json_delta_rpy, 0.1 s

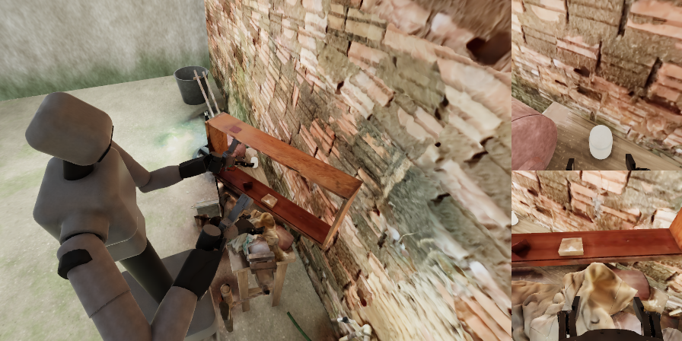R 480 -115 172, 73 35 -58, 43 -90 0, 70. L 601 337 70, 74 37 -56, 44 -90 -1, 70. Camera 294 -616 1017, 25 65 -71, 94 -35 0

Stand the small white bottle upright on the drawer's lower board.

{"right": {"grip": 1.00}, "left": {"position": {"x": 4.5, "y": 1.1, "z": -2.0}, "rotation": {"roll": 0.0, "pitch": -0.1, "yaw": -0.1}}}
